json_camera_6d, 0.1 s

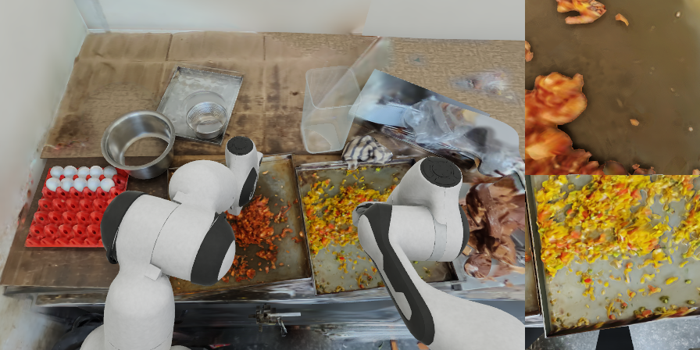R 306 125 890, 0 47 88, 100 4 -1, 78. L -55 58 1206, 1 48 88, 34 -83 44, 14. Camera 1164, -1 -48 -88
{"right": {"position": [0.306, 0.125, 0.890], "rotation": [0.040, -0.884, 0.467, 0.999, 0.037, -0.015], "gripper": 0.078}, "left": {"position": [-0.055, 0.058, 1.206], "rotation": [-0.939, -0.298, 0.171, 0.344, -0.827, 0.445], "gripper": 0.014}}

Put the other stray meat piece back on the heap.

{"right": {"position": [0.306, 0.125, 0.890], "rotation": [0.040, -0.884, 0.467, 0.999, 0.037, -0.015], "gripper": 0.078}, "left": {"position": [-0.056, 0.057, 1.206], "rotation": [-0.939, -0.299, 0.167, 0.343, -0.826, 0.448], "gripper": 0.013}}
